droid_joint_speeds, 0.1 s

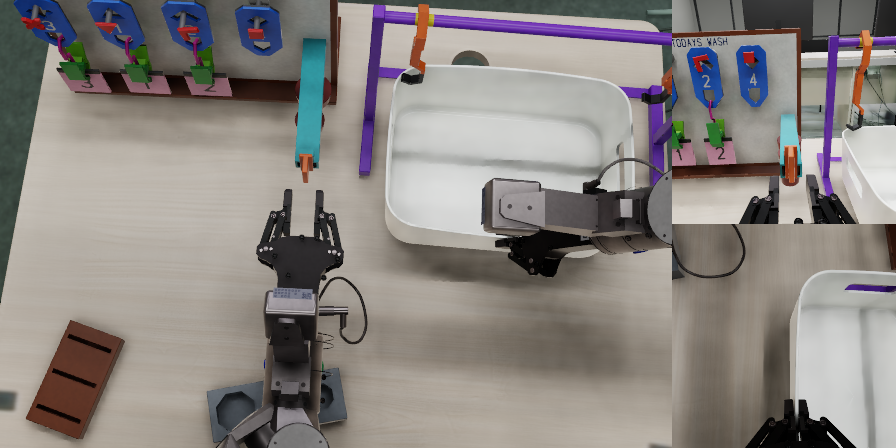R joints 19 48 -38 -95 -7 17 62, 380 -160 95, 10 50 -86, 99 -2 10, 3. L joints 9 11 52 -81 1 -22 55, 393 62 138, 100 2 0, 2 -100 0, 25. Camera 124 9 975, 28 2 -96, 7 -100 0

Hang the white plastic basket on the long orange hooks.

[0.41, 0.04, -0.28, 0.14, 0.25, 0.06, 0.02, 1.00, 0.00, 0.00, 0.00, 0.00, 0.00, 0.00, 0.00, 0.63]
